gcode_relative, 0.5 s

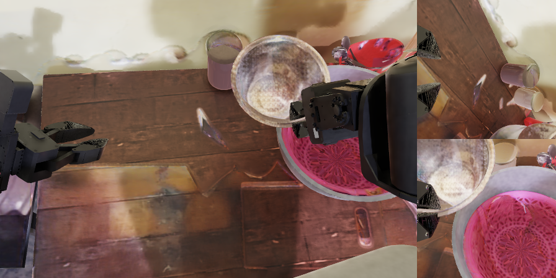R 440 -107 241, 39 10 -92, -91 -15 -40, 3. L 444 250 202, 48 -51 -71, -65 -76 10, 33. Camera 148 59 819, 42 -2 -91, -5 -100 0

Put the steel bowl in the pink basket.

T1 G91 G1 X-15.3 Y-47.7 Z-5.0 A-1.0 B4.7 C-6.0 S0.0
T2 G91 G1 X0.0 Y0.0 Z0.0 A0.0 B0.0 C0.0 S33.8
